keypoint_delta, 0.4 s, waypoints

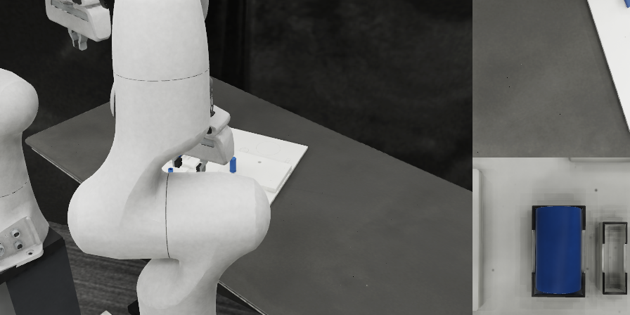R -103 730 1036, 0 100 0, 91 0 -42, 43. L -358 548 1259, -4 100 -3, 73 1 -68, 0. Camera 840, 0 57 82, 100 0 0

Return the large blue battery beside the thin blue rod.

R500500500496500502504500498 L503502504498500500498500500
